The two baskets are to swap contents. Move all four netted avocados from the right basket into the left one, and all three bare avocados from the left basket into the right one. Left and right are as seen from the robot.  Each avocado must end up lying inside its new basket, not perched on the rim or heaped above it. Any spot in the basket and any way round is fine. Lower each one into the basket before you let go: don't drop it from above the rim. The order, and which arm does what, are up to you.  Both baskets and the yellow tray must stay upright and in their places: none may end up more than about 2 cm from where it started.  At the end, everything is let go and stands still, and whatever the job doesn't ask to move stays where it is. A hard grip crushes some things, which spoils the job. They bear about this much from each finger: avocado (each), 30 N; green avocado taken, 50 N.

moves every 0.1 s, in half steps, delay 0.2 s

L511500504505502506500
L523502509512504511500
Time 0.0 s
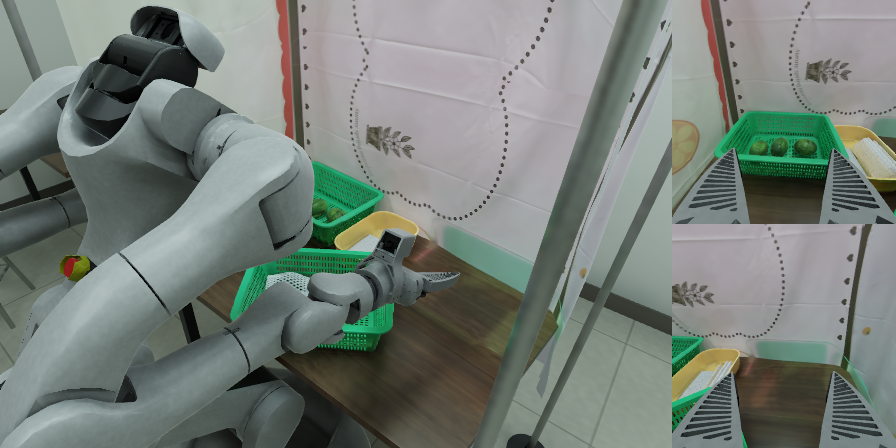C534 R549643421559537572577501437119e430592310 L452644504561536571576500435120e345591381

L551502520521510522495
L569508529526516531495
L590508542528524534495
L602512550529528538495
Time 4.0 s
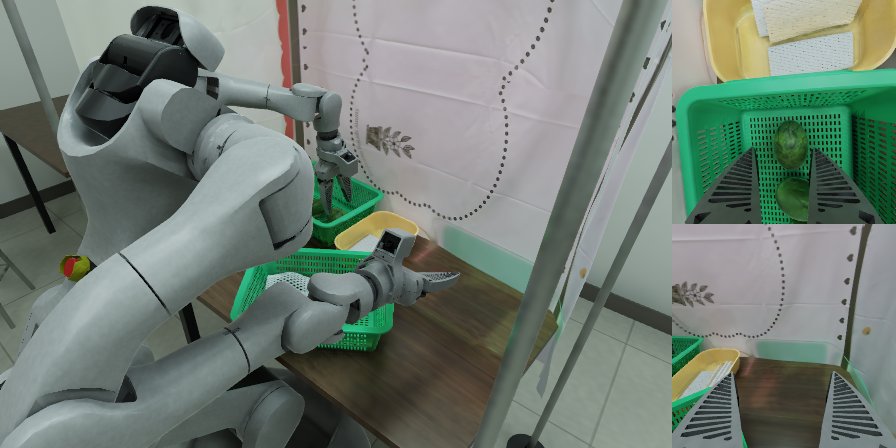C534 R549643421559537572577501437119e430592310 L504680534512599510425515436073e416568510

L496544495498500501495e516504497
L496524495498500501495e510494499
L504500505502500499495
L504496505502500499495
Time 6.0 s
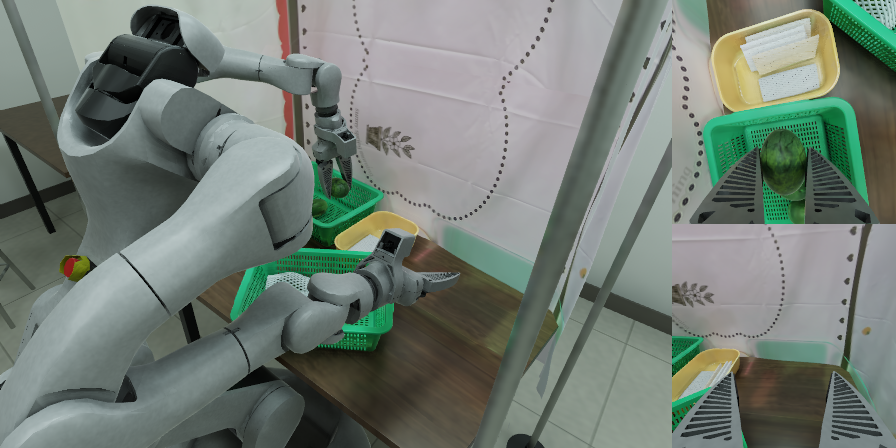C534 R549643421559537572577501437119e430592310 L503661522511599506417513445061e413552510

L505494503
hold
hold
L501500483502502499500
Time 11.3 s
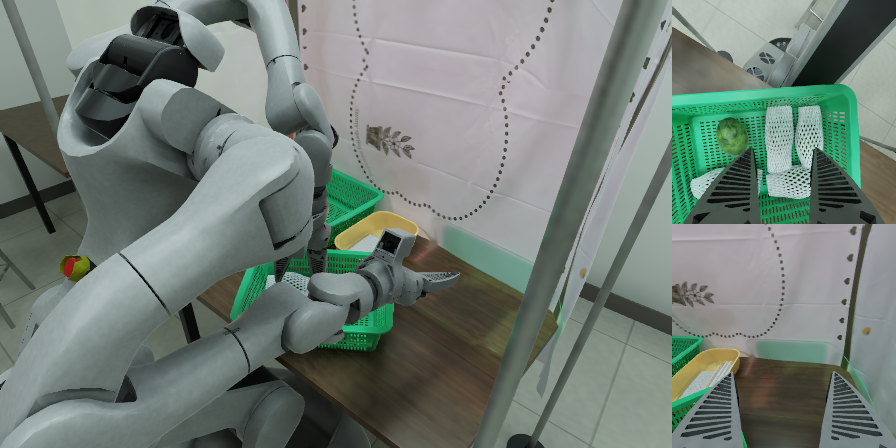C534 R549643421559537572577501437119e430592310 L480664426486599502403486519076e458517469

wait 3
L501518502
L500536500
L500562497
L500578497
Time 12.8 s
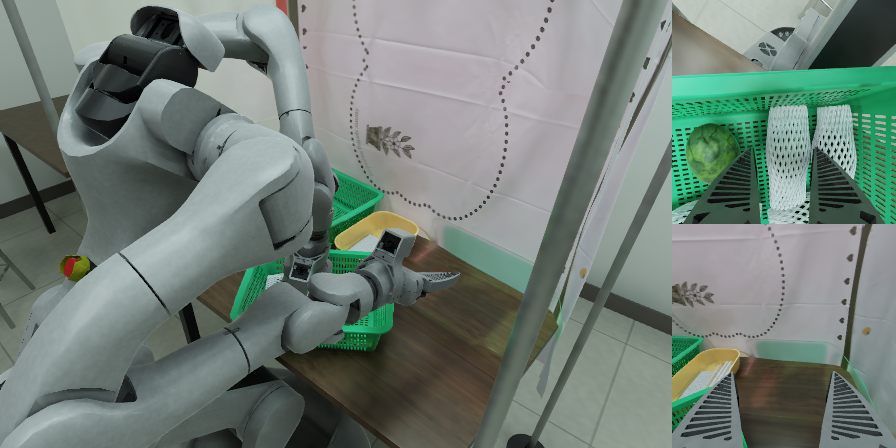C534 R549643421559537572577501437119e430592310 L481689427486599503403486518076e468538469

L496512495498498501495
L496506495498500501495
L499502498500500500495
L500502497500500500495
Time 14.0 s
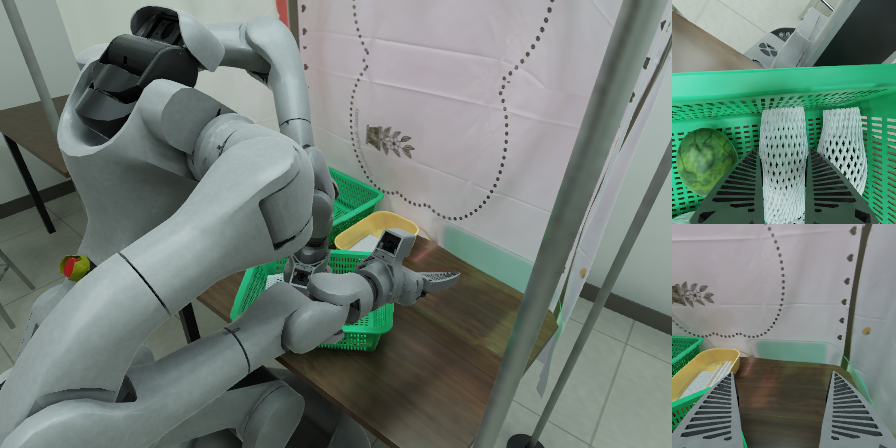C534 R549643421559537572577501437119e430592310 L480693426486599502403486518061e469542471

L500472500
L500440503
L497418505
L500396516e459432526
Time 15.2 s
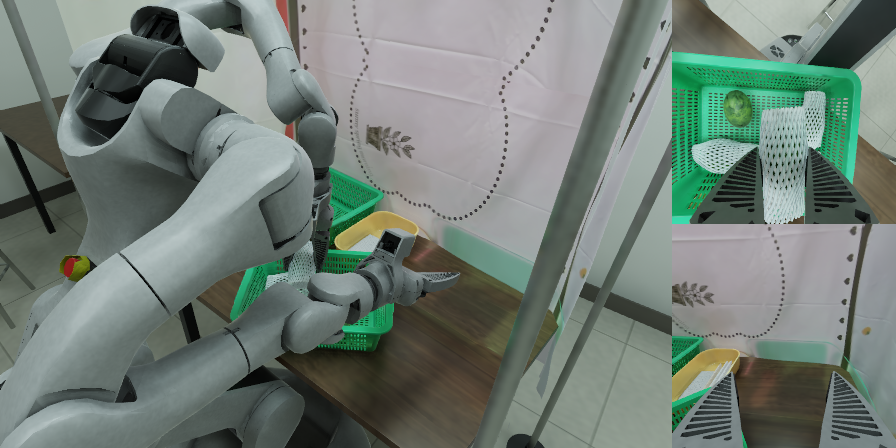C534 R549643421559537572577501437119e430592310 L482661437487599501401487504061e451521482

hold
L496498501
L496498501
hold
hold
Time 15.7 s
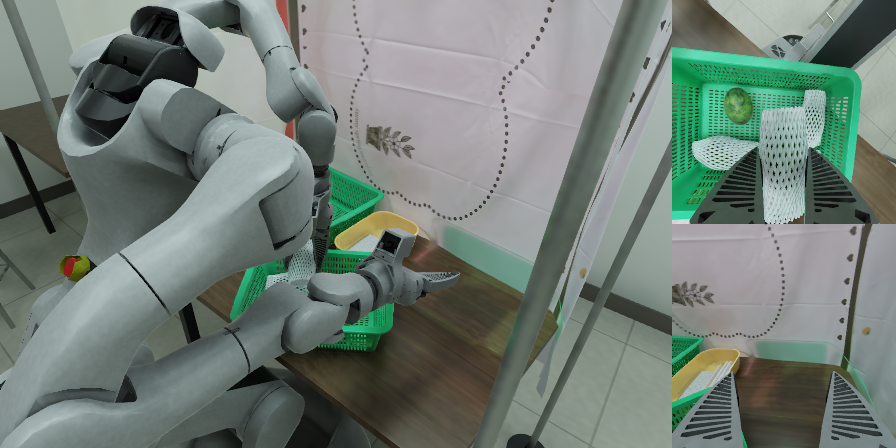C534 R549643421559537572577501437119e430592310 L482661438487599500401487503061e450521483

hold
L502500514500494500500
L504500530500486500500
L510500562500474497500
L514500588500464497500
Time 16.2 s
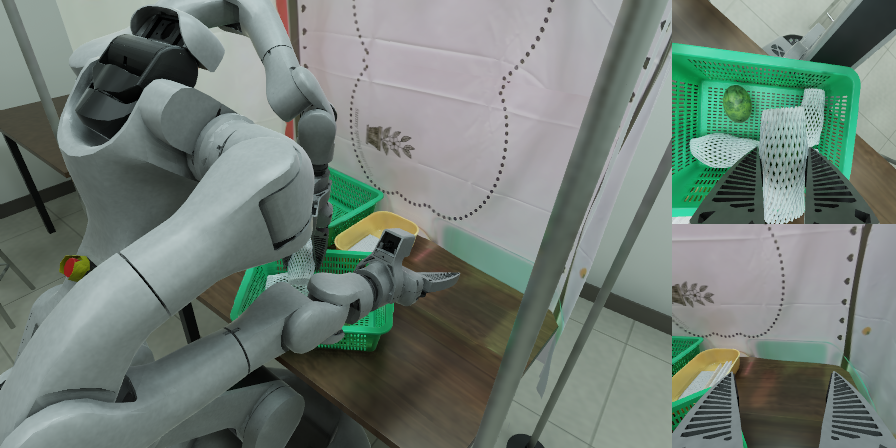C534 R549643421559537572577501437119e430592310 L481661439487599500401487501061e449521484

L517500616500454497500
L519500631500448497500
L522500638500446497500e433526554
L523500640500444497500e439534549
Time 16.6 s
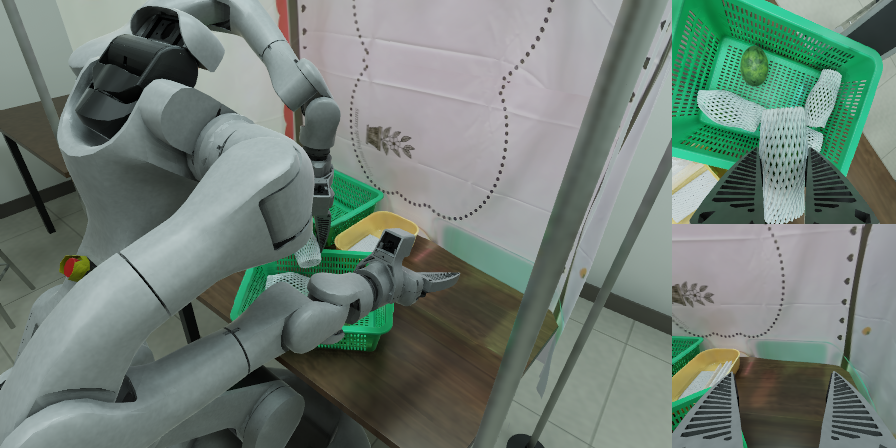C534 R549643421559537572577501437119e430592310 L483661458488599497404488475061e440522492

L518506639499442498500
L515508639499444498500
L516508641500446500500
L515508639498446501500
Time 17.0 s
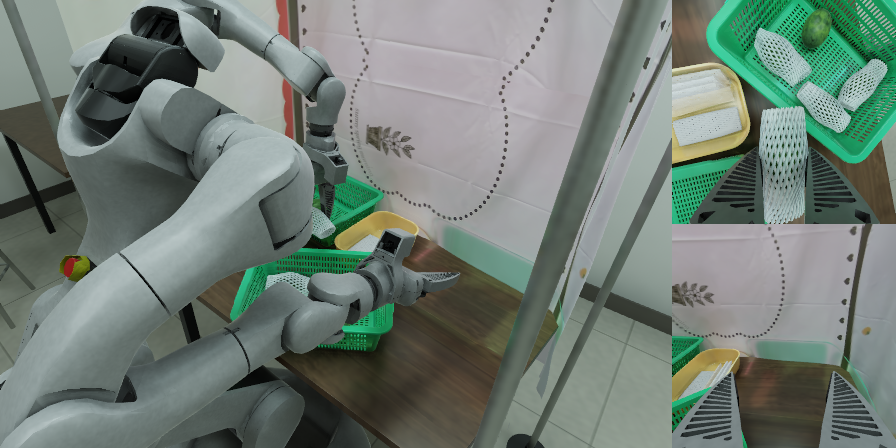C534 R549643421559537572577501437119e430592310 L487661485491599493420489441061e430527500

L513516630497448503500
L511524619497452503500e517552511
L508558587497464503500e527568511
L501590567498472504500
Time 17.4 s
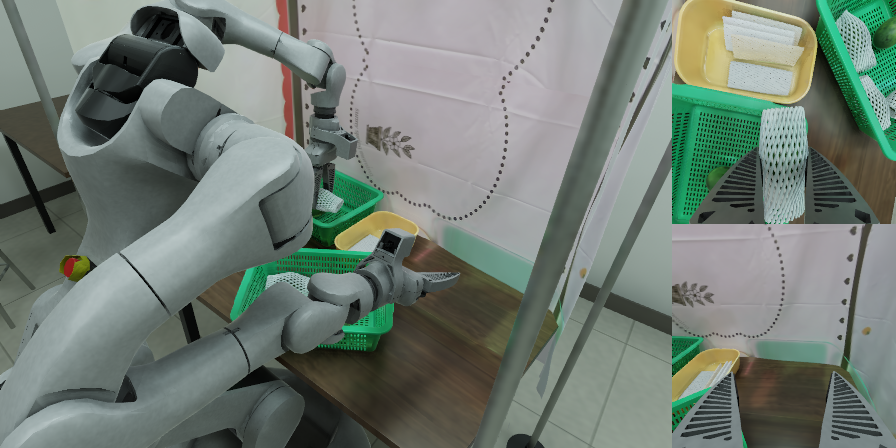C534 R549643421559537572577501437119e430592310 L490662510494599490444488418061e428531503

L497604534497484503500
L500600516498494501500
L500586503
L500572500
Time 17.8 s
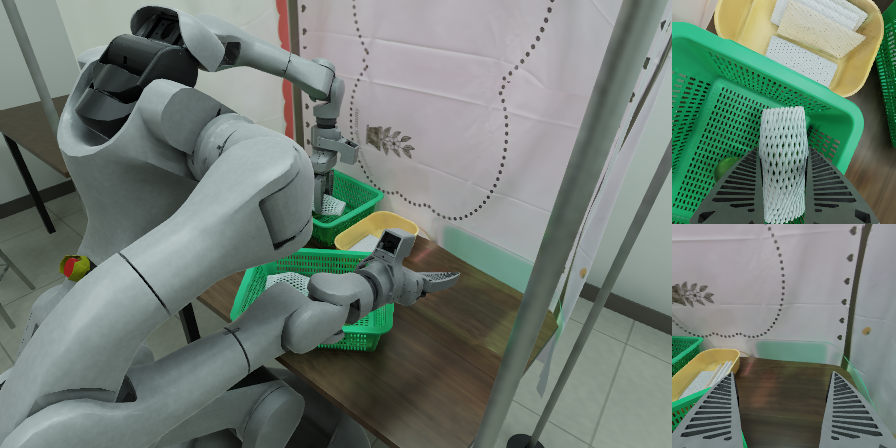C534 R549643421559537572577501437119e430592310 L492675524495599487462486408061e434545504

L500550497
L499534498
L501518502502500499514
L501510502502500499512
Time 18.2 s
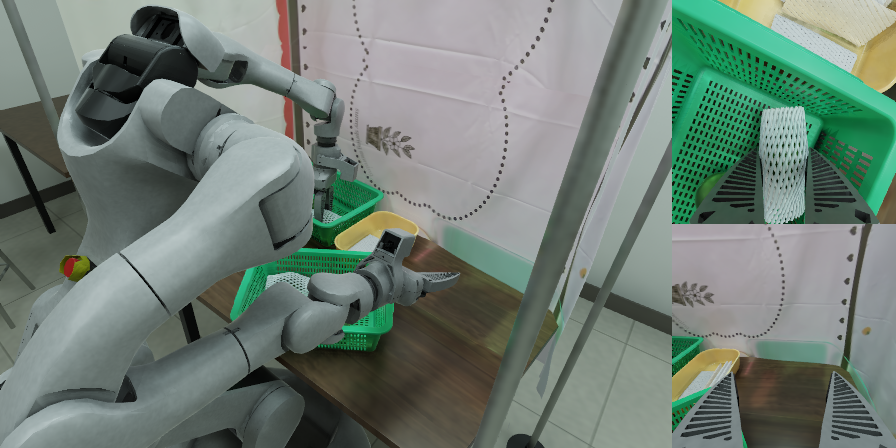C534 R549643421559537572577501437119e430592310 L492690524495599486463485408061e438554504

L500506500500500500506
L499504498
hold
hold
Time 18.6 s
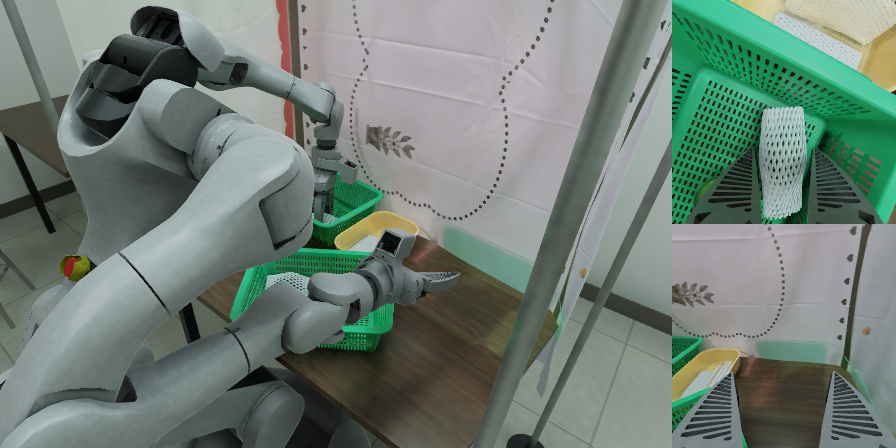C534 R549643421559537572577501437119e430592310 L492691525495599487463486408072e438555504

hold
hold
L500486500
L500470503
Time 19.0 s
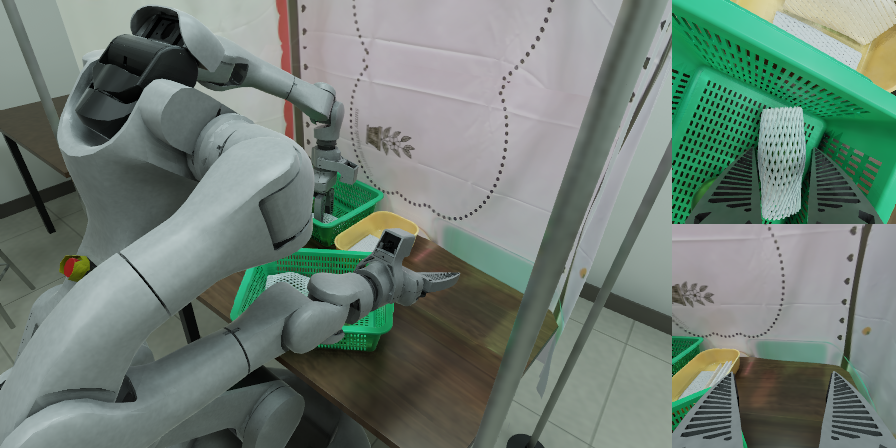C534 R549643421559537572577501437119e430592310 L492691524495599486463486408072e438555504

L501436504
L501412504
L497390487502508499500
L491378468502516499500
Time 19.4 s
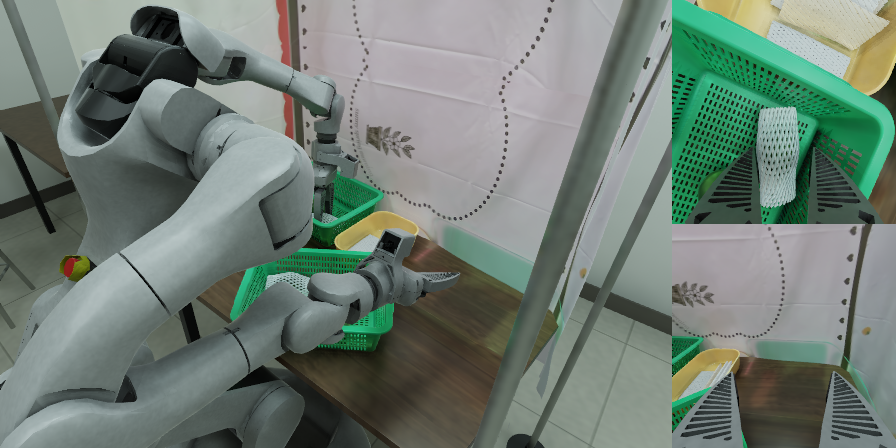C534 R549643421559537572577501437119e430592310 L492684524495599486463485408072e436550504

L479410429503532497500
L470450400505544496500e438452507
L462480380503552497500e447474508
L462490378503552497500
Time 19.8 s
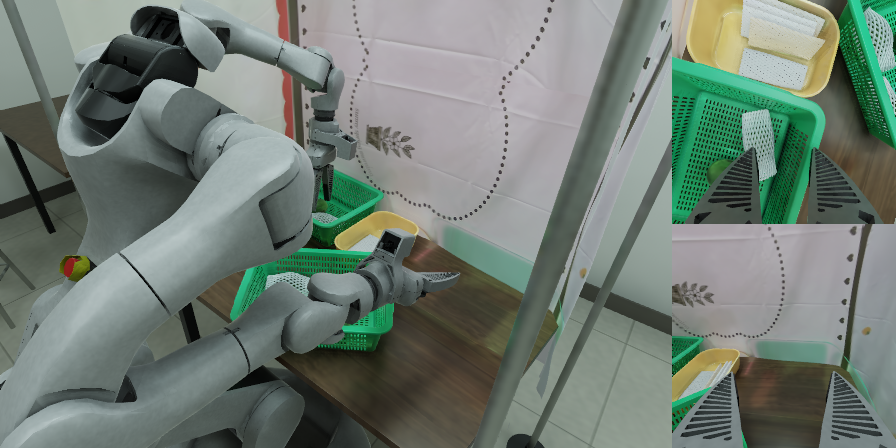C534 R549643421559537572577501437119e430592310 L489666513494599488448487416072e428537504

L463496375502552499500
L464496376502554499500
L464496376503554500500
L464496373503554500500
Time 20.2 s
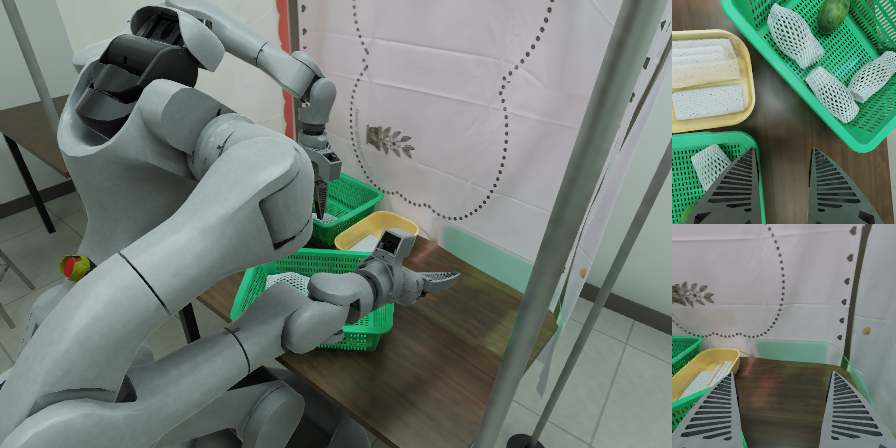C534 R549643421559537572577501437119e430592310 L481665487491599492421488440072e423533505

L465498375503554500500e541500486
L463498375501556502500e555506482
L456504370498556504500
L456504370500556506500
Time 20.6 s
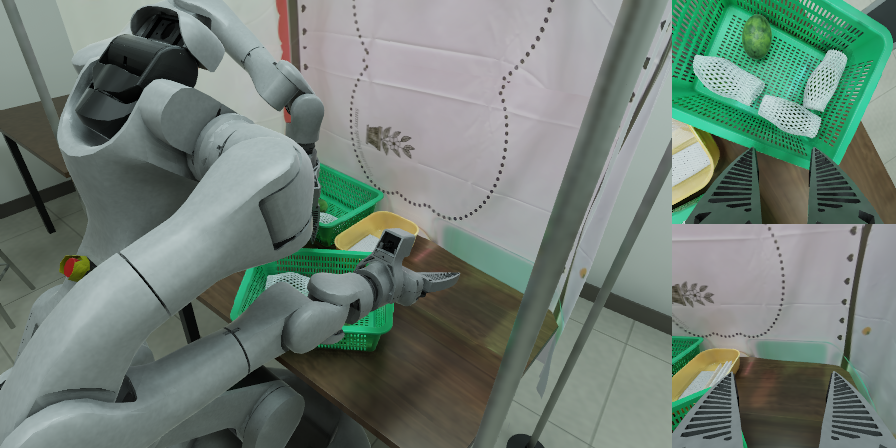C534 R549643421559537572577501437119e430592310 L475664462490599497404489473072e430530501

L462518386501548504500
L462534399500542506500
L472546435498526504500
L486550468498514501500
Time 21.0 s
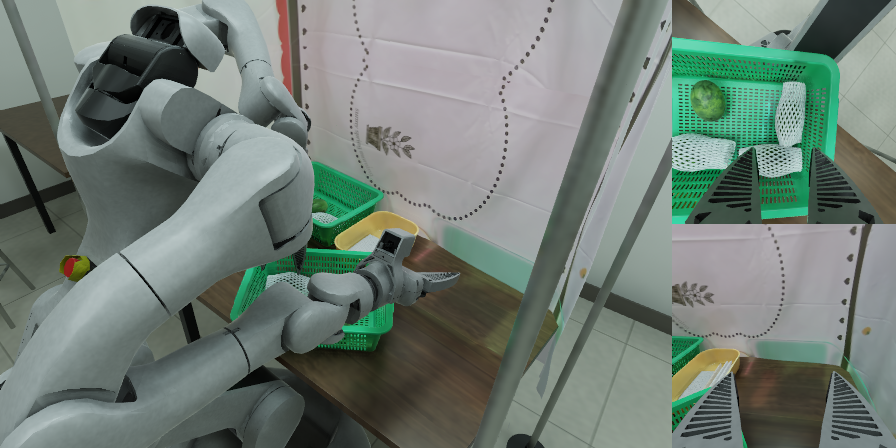C534 R549643421559537572577501437119e430592310 L468666439487599501401487508072e445533495

L495530491
L499510496e511500491
Le505492493
hold
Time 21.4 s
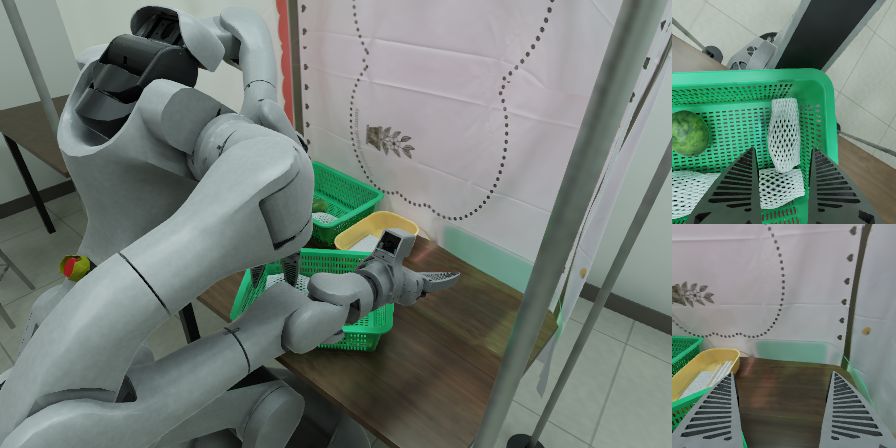C534 R549643421559537572577501437119e430592310 L465673432486599502403486517072e453538490

hold
hold
hold
hold
hold
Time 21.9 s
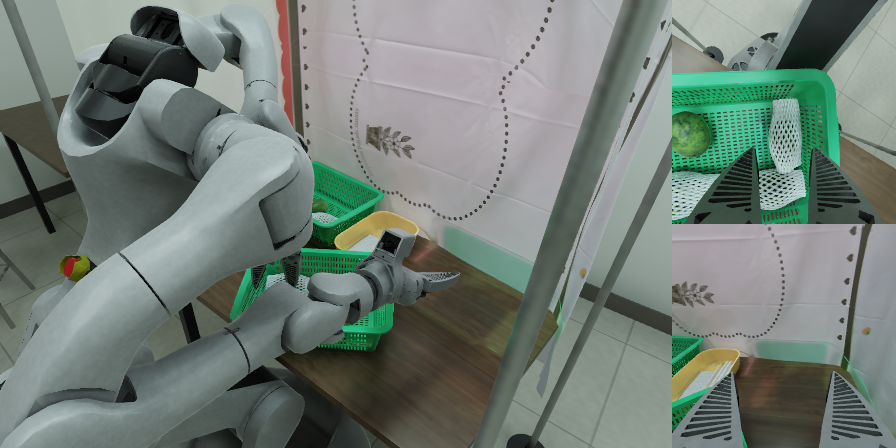C534 R549643421559537572577501437119e430592310 L465673432486599502403486518072e453538490

hold
L493516498
L489534496
L486552496
L492562496502498499500
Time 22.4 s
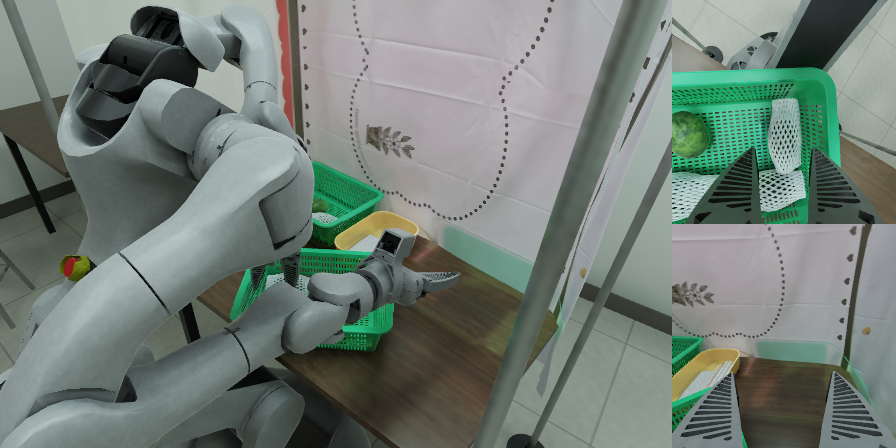C534 R549643421559537572577501437119e430592310 L465675432486599502403486517072e454539490

L499558496
L503552495e521528485
L506540495e518514485
L506532495
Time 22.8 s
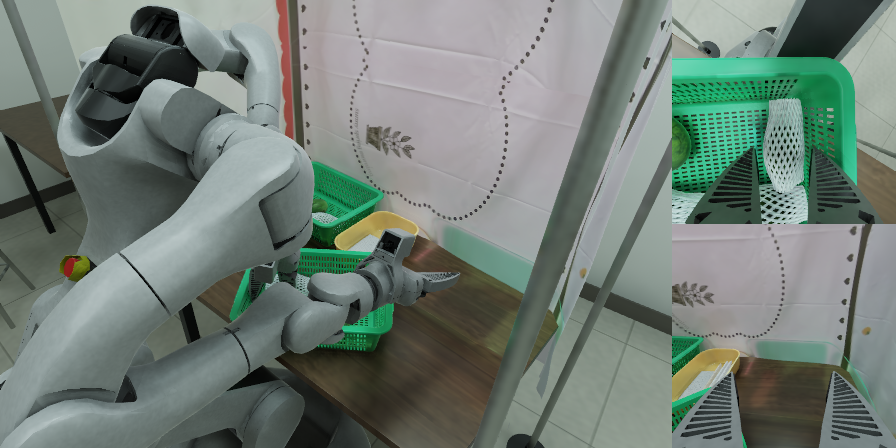C534 R549643421559537572577501437119e430592310 L463686432486599503402486516072e457547488

L503524495498500501495
L503520495497500500495
L505510496499502498495
L505504496499502498495e503500495
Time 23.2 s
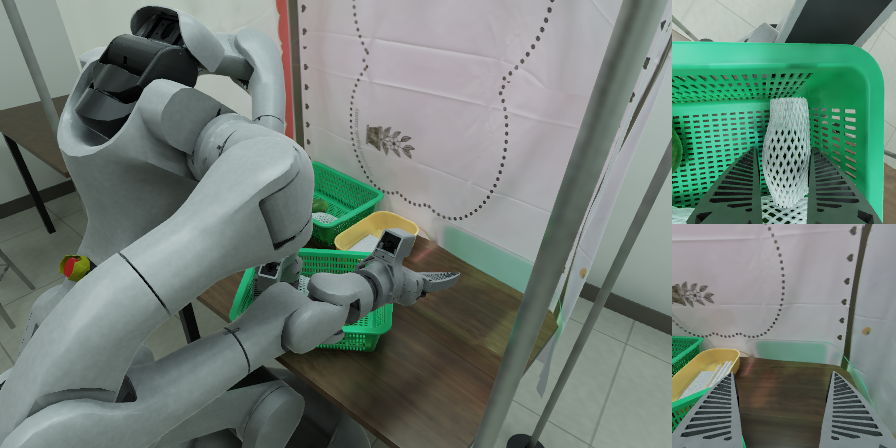C534 R549643421559537572577501437119e430592310 L464692432485599502402485516068e460550486

L506502498499502498495
L504502499500500500495
L504500499502500499495
L504500499502500499495
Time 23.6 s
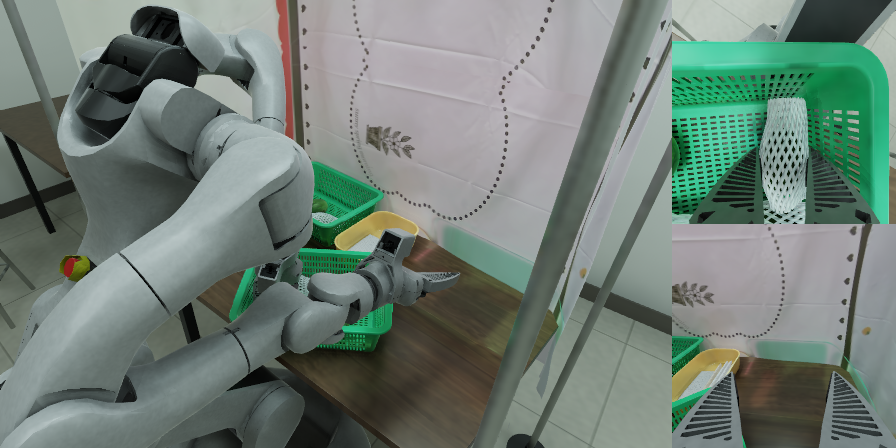C534 R549643421559537572577501437119e430592310 L464693432485599502403485517062e460550486

L504500499500500497495
L502500499499500498508
hold
hold
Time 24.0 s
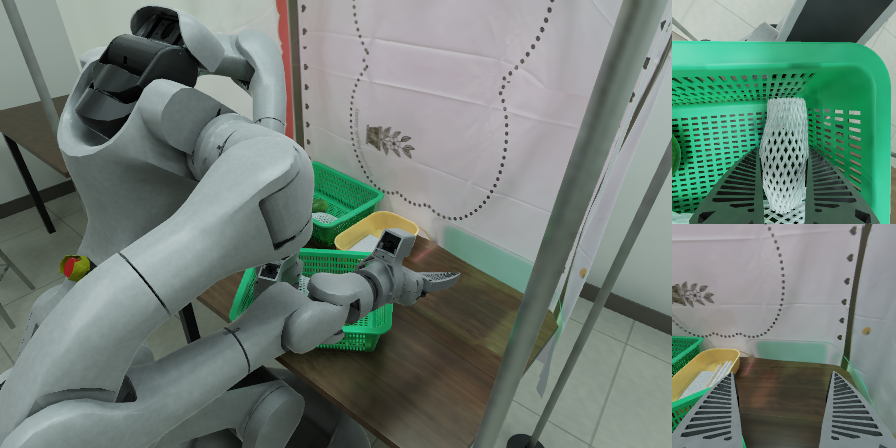C534 R549643421559537572577501437119e430592310 L464693432486599502402486517062e461550486

L502486499
L502470499
L501438502
L498416507
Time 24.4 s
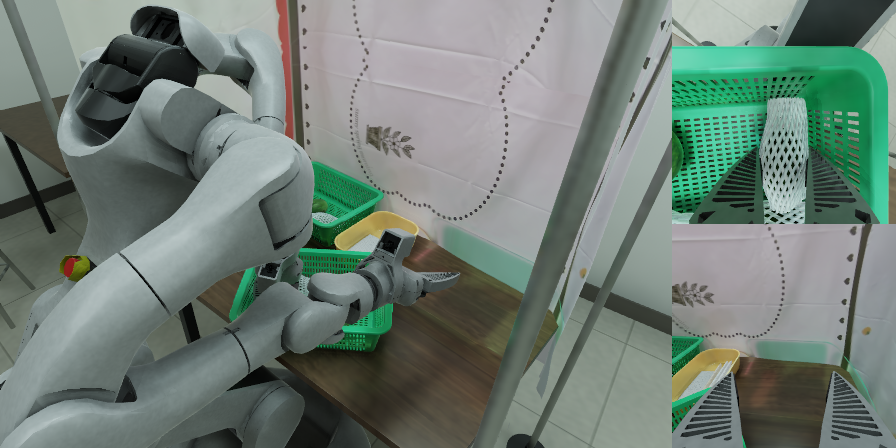C534 R549643421559537572577501437119e430592310 L465691431486599501402486517062e460548486

L503394519
L506382529504496499500
L519400557505492496500
L527424582503488495500
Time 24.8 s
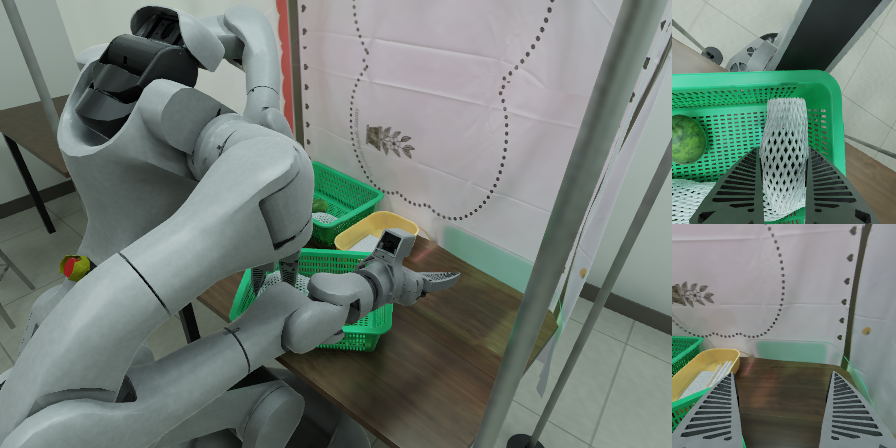C534 R549643421559537572577501437119e430592310 L465677431486599501402486517062e455538488

L530454576502490493500
L526476559502492493500
L513492531
L507496512
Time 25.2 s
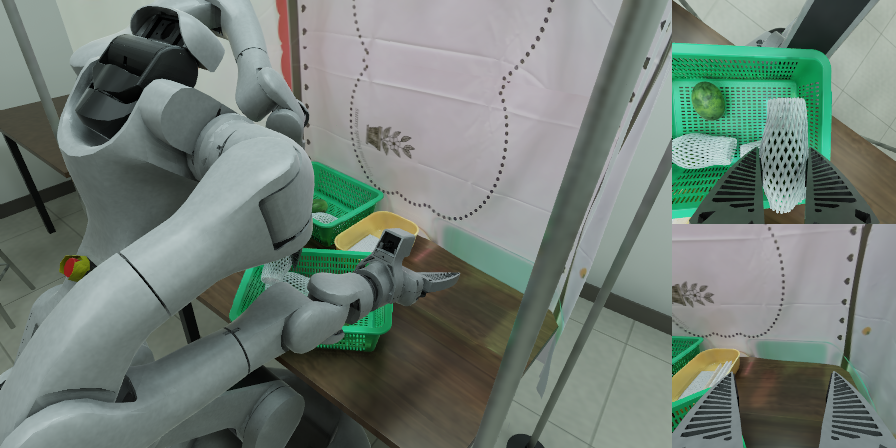C534 R549643421559537572577501437119e430592310 L469661444489599502401489511062e441523492

L503498503
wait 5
L505500519500496500500
L512500537502494499500
L528498571502488493500
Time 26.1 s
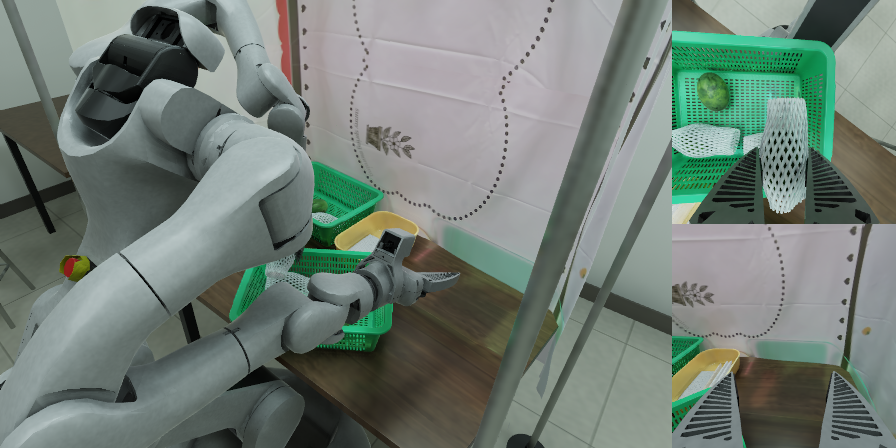C534 R549643421559537572577501437119e430592310 L470661447490599502401490509062e438522493

L537498594502486493500
L547496615502482490500
L551498622502480490500e439514530
L549498626501478489500e445524531
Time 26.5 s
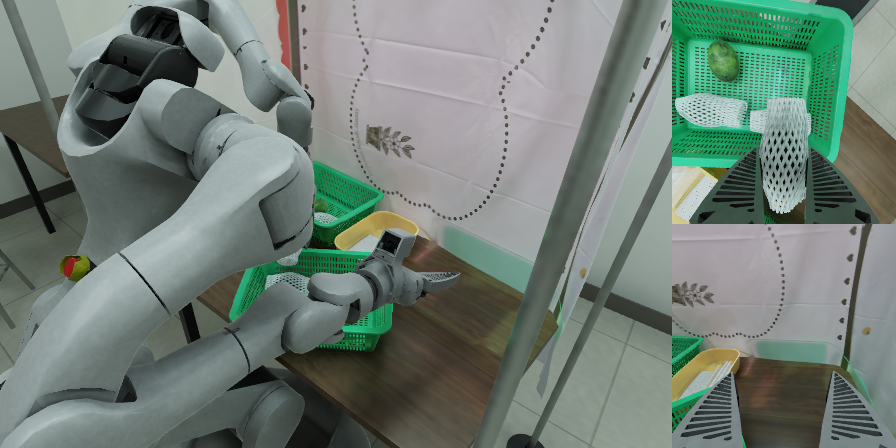C534 R549643421559537572577501437119e430592310 L475661463493600503400493501062e430521497

L545504624499478490500
L543506623501478492500
L547506625501480492500
L545508624498480491500
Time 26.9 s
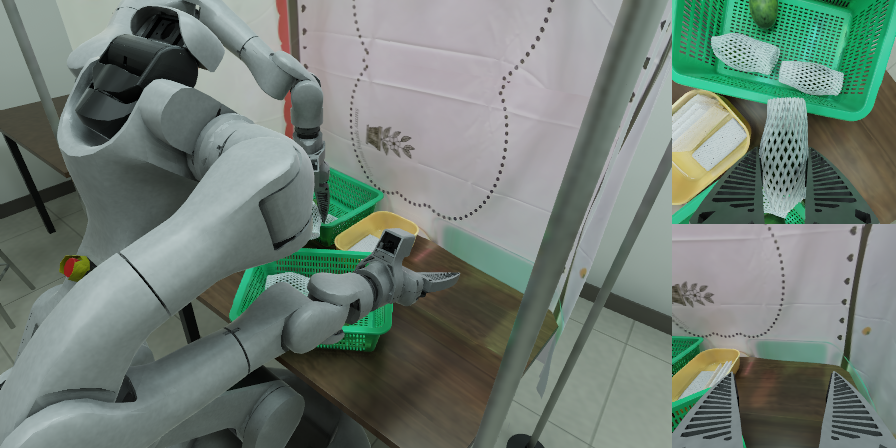C534 R549643421559537572577501437119e430592310 L485661488499600504401500487062e421524501

L545508624498480491500e491540518
L542508624499478490500
L541512620498478491500
L541524620498480491500
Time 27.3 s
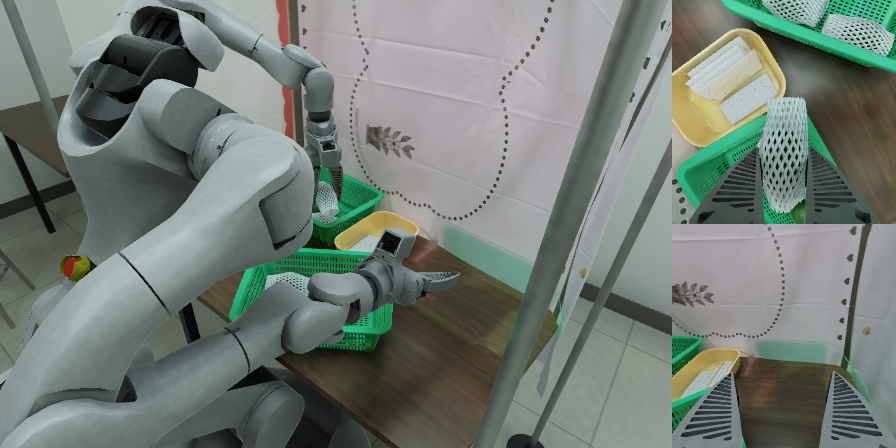C534 R549643421559537572577501437119e430592310 L495661514506600505404507473062e419529504

L544534617498482491500
L533568589498486494500
L526594562499490496500
L513604528497494500500
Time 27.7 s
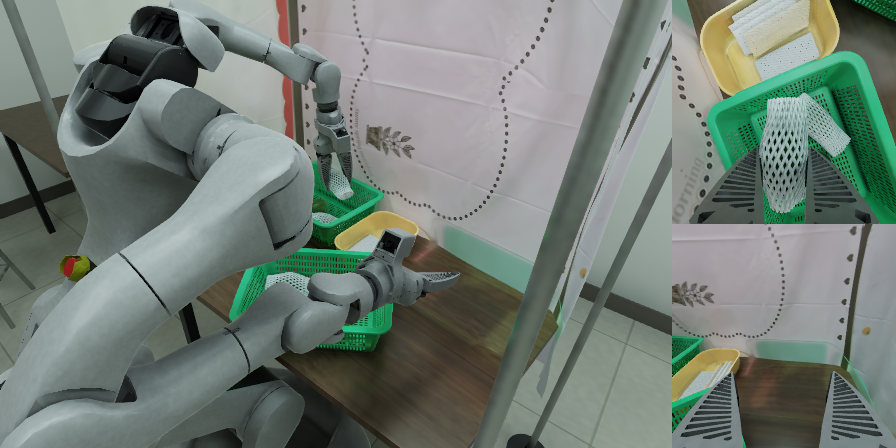C534 R549643421559537572577501437119e430592310 L504665539511599506409513461062e424538506

L508600509
L505586496e518564500
L501572492e508554501
L494556487
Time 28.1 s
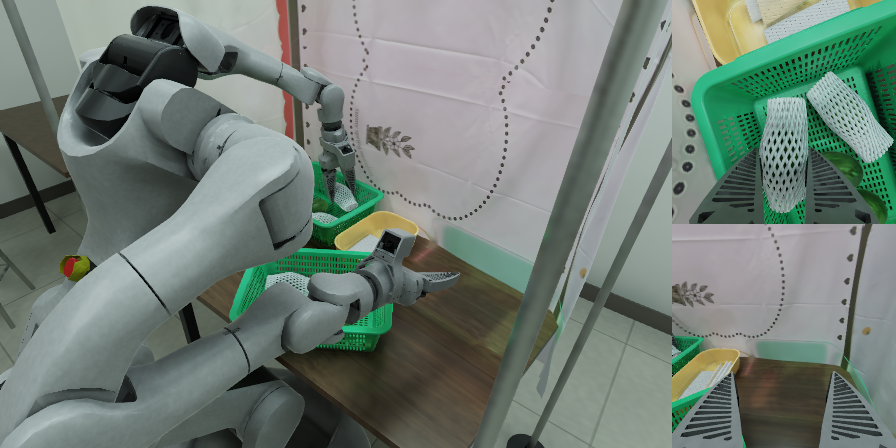C534 R549643421559537572577501437119e430592310 L507682547512599507411514457062e433551506

L497540490
L503520495499500498514
L503510495499500498512
L503506495499500498506
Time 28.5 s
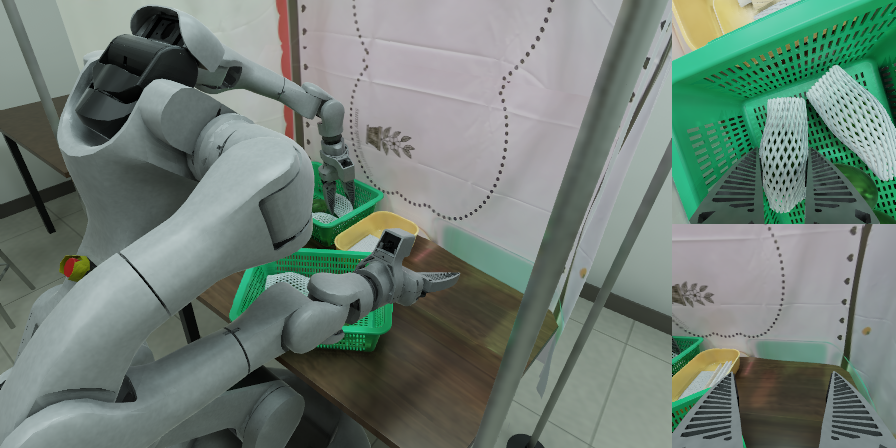C534 R549643421559537572577501437119e430592310 L506691546512599506411513457064e434558505

L502504496
L502504496
L502504496
L502502496
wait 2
L500484500
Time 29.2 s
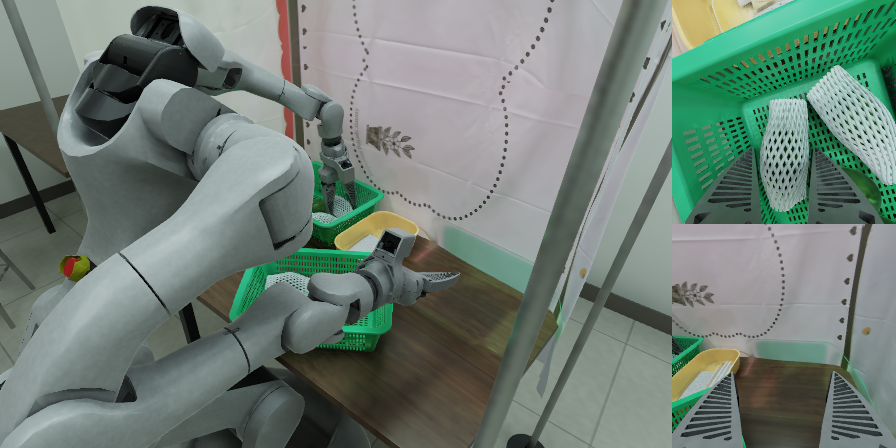C534 R549643421559537572577501437119e430592310 L507692546512599505411514457073e434558506

L500468500
L497434505500494500500
L494410505500490500500
L476420515497472500500
L459444519494454500500
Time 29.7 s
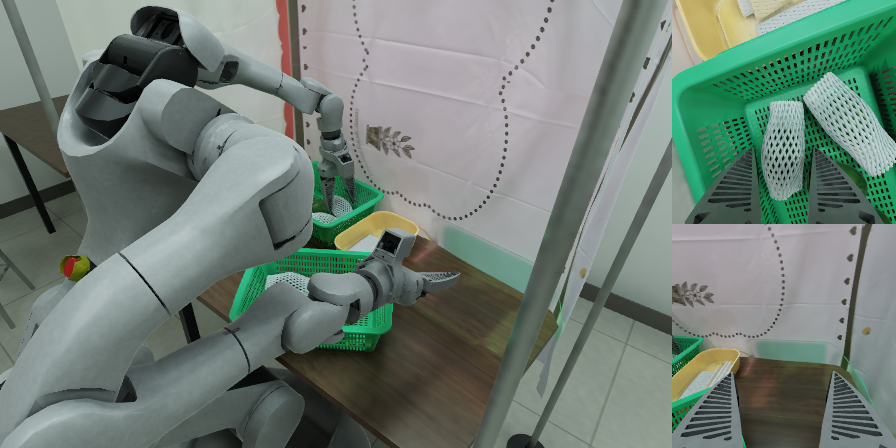C534 R549643421559537572577501437119e430592310 L506684545512599505411513455073e431554506

L444470524494444502500
L443484522493444504500
L441492521493444504500
L442494518493444504500
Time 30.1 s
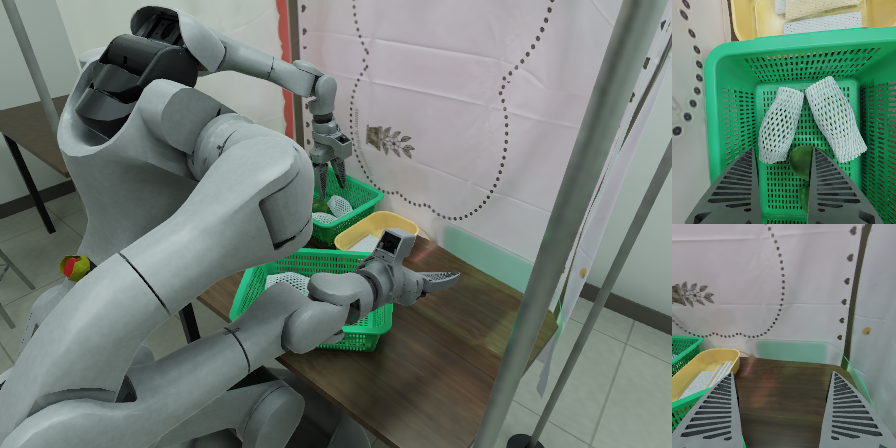C534 R549643421559537572577501437119e430592310 L498675548510599504429510430073e425548508

L440494519494444505500
L440496519494444505500
L439498517494442505500e477516507
L436498517494442505500e478518505
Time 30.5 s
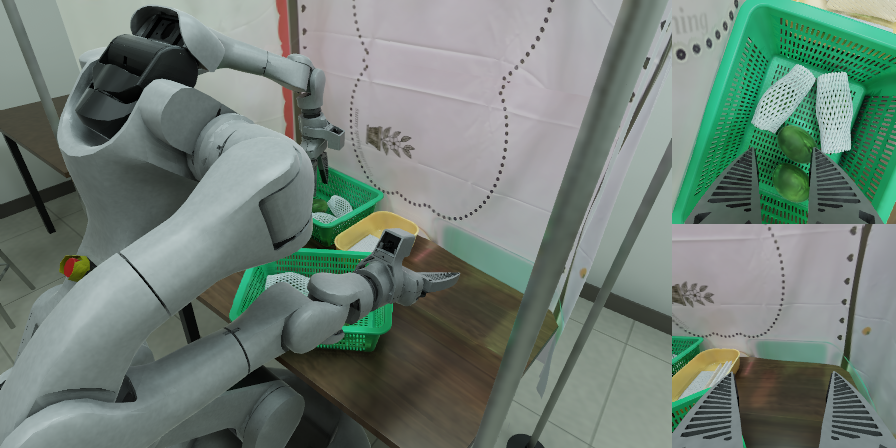C534 R549643421559537572577501437119e430592310 L487674552506600502461505408073e421547509

L429506515495444507500
L436504514495446507500
L451502510497458505500
L463504505498470504500
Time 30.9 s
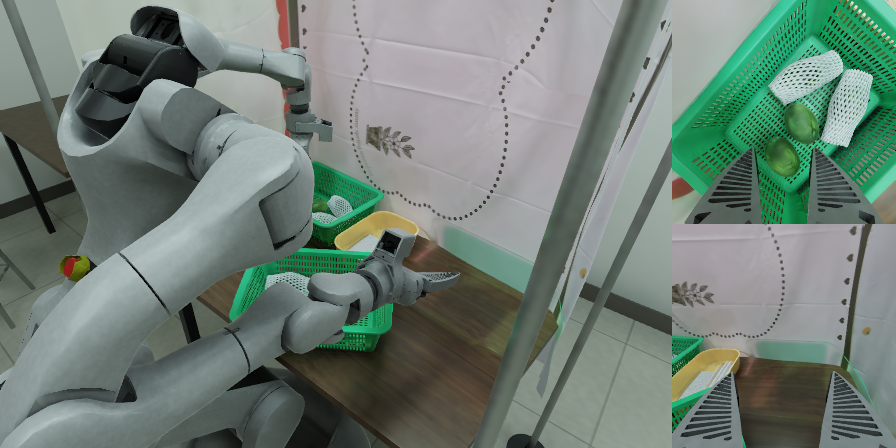C534 R549643421559537572577501437119e430592310 L476673556503600501499501400073e418550510

L480502498497484503500
L490502498498494501500
L497502497
L499502496
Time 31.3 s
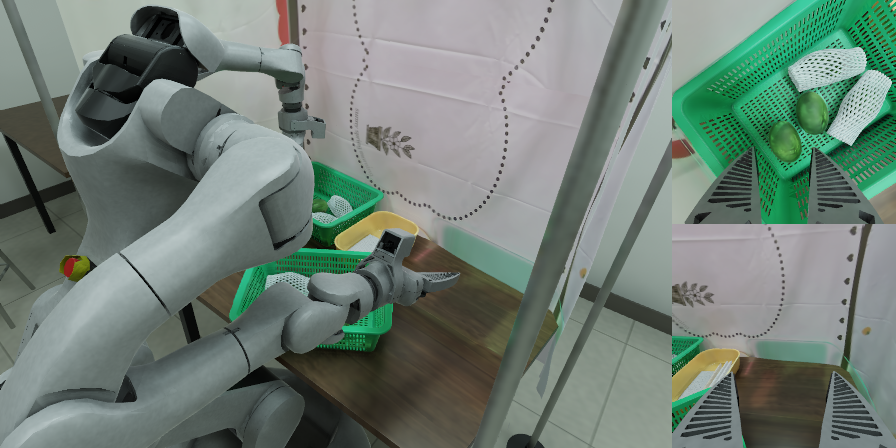C534 R549643421559537572577501437119e430592310 L470673558501600500516500401073e417551510

L499502496
L499500496
hold
hold
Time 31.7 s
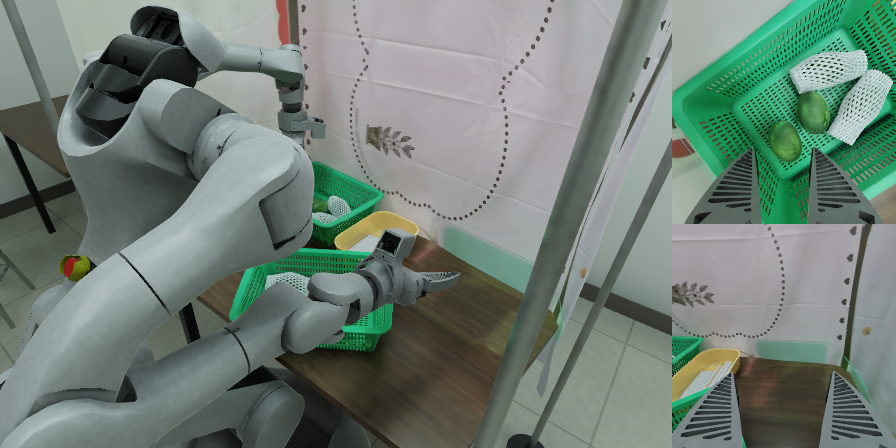C534 R549643421559537572577501437119e430592310 L470673557501600501516500401073e417551510

hold
hold
hold
L499516498500496500500
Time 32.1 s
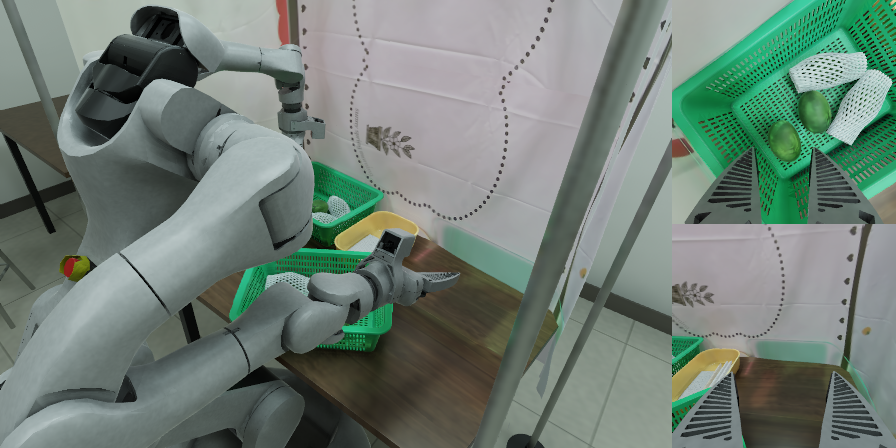C534 R549643421559537572577501437119e430592310 L470673557501600500517500401073e417552510

L499530498500490500500
L496558498500488503500
L495578497500488503500
L495578494498494501500
L495570494
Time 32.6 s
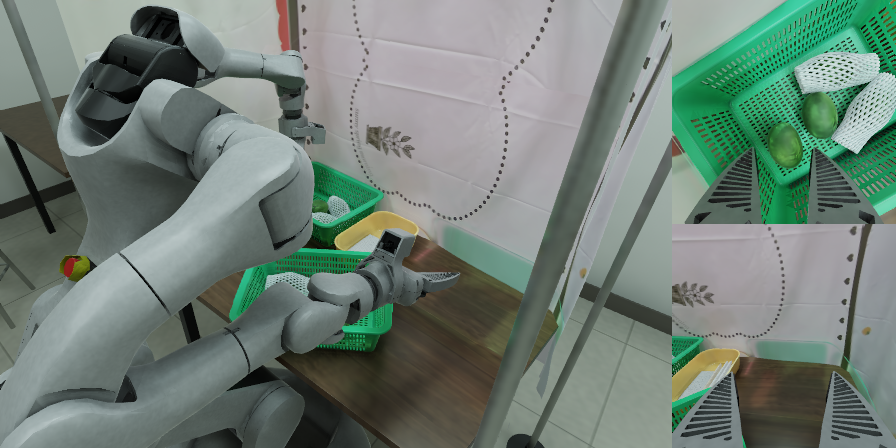C534 R549643421559537572577501437119e430592310 L470680557501600501523500403073e418556510

L502550499500500500495
L503534500500500500495e520508496
L503518500500500500495e513498497
L508498509503502497495
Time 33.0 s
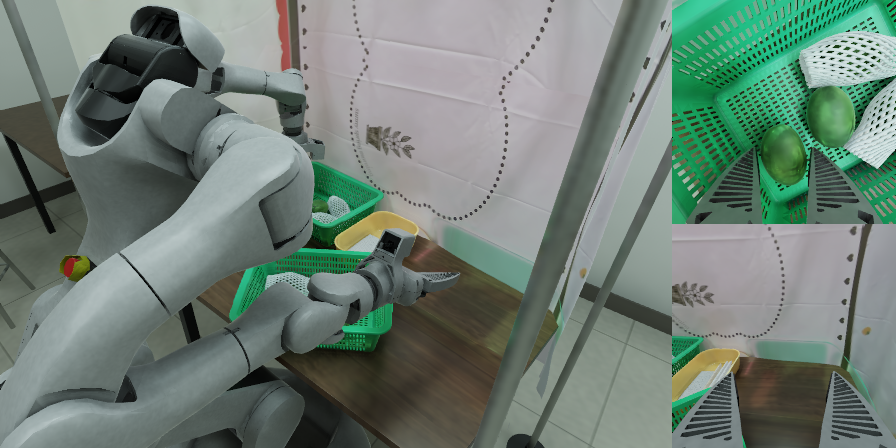C534 R549643421559537572577501437119e430592310 L469692556500600499525499403069e421562510

L508494509503502497495
L505496506502500499495
L507496505502500499495
L507496505502500499495
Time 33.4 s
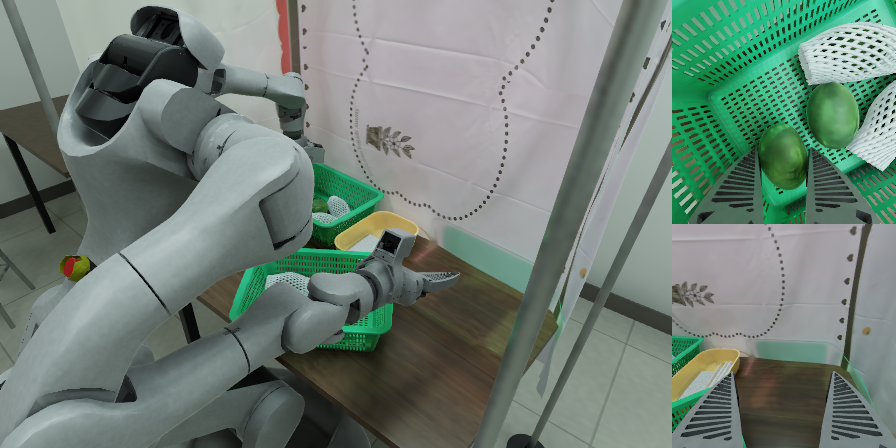C534 R549643421559537572577501437119e430592310 L469693556500600500525500403065e422563509

L504498505500500500508
hold
hold
L498500504
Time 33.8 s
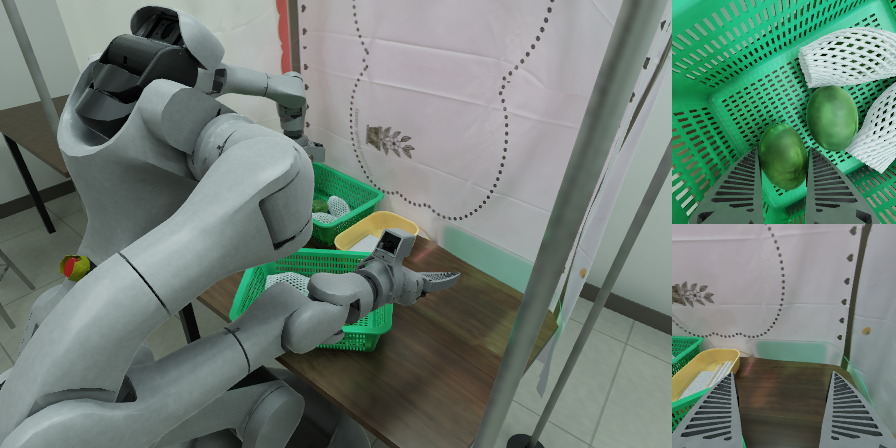C534 R549643421559537572577501437119e430592310 L470693556500600499525499403065e423562509

hold
hold
hold
L500484500
